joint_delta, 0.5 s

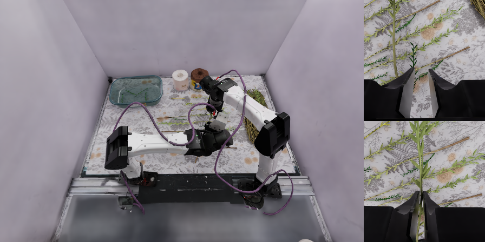R joints 39 113 107 -68 19 52, 343 -63 150, 40 -10 -91, -26 -97 -1, 6. L joints -76 92 73 -32 -41 -38, 192 -56 170, 76 -29 -58, -37 -93 -1, 22. Camera -145 41 850, 51 7 -86, 9 -100 -3

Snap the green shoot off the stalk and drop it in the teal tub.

R499498495486495495494 L502502502498493500501
